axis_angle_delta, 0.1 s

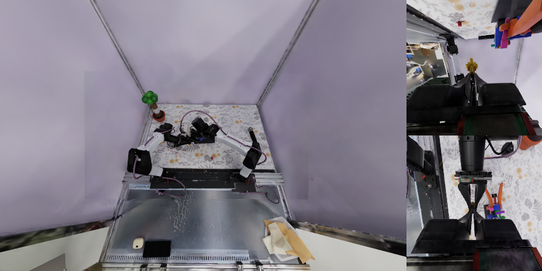R 220 89 215, 10 72 -68, 99 -9 5, 6. L 223 103 179, -5 -85 -52, 99 -10 5, 9. Camera -175 -4 972, 50 0 -87, 1 -100 0

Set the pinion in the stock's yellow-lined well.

right position: 0.0 0.0 0.1; rotation: -0.09 -0.92 0.37 0.3; gripper: 0.0
left position: 0.0 0.1 -0.1; rotation: -0.14 -0.99 0.00 0.4; gripper: 3.6
